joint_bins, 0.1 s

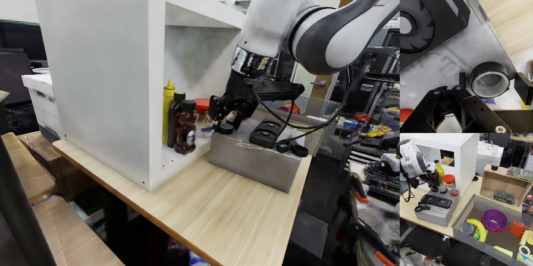R joints -28 3 42 -143 -29 154 72, 507 112 114, 25 -14 -96, 51 86 1, 62. Camera 310 588 313, 46 -79 -40, -84 -54 10

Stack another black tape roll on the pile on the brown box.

128 127 128 128 128 127 128 168
